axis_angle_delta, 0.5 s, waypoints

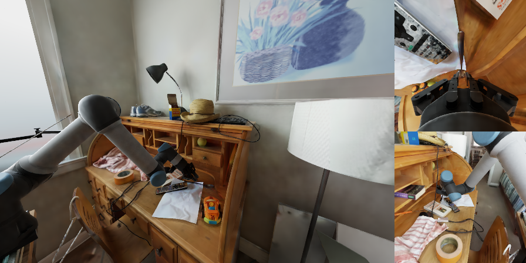R 645 -390 63, 32 -63 -71, 95 19 26, 19. Camera 93 -732 509, 84 50 -21, 51 -86 0

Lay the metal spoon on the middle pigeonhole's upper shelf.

position: 0.8 -0.3 -3.8; rotation: -0.99 0.13 0.07 4.3; gripper: 0.9
